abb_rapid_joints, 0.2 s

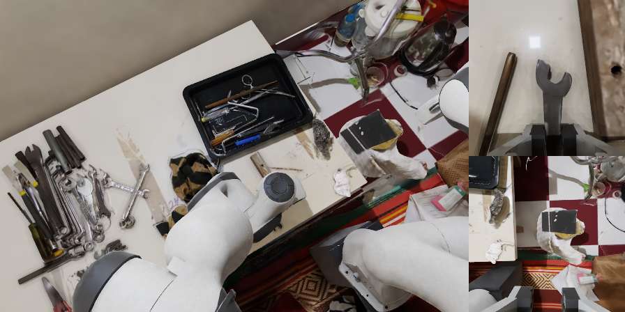R joints -22 -40 -27 -158 -20 119 15, 219 -573 297, -1 1 -100, -6 -100 0, 23. L joints -46 34 -13 -128 22 161 -26, 256 -147 15, 0 -1 -100, -11 -99 1, 12. Camera 170 18 1015, 26 -15 -95, -50 -87 0
T_ROB_R: MoveAbsJ [-21.8,-39.5,-26.8,-157.9,-19.6,119.3,15.3], vmax, fine, tool0;
T_ROB_R: g_MoveTo 22.9;
T_ROB_L: MoveAbsJ [-45.9,34.3,-12.6,-127.6,21.6,160.6,-25.5], vmax, fine, tool0;
T_ROB_L: g_MoveTo 12.2;

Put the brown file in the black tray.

T_ROB_L: MoveAbsJ [-45.4,33.6,-13.0,-128.3,21.0,160.4,-25.2], vmax, fine, tool0;
T_ROB_L: g_MoveTo 0.0;
